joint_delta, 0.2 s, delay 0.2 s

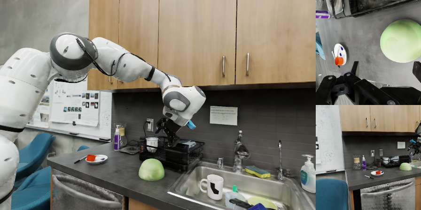R joints -13 21 -26 -96 50 96 146, 590 -213 331, 26 64 -72, -23 -69 -69, 85. Camera -162 -544 517, 91 42 0, 42 -91 2

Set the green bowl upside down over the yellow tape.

R505513496501490502497500
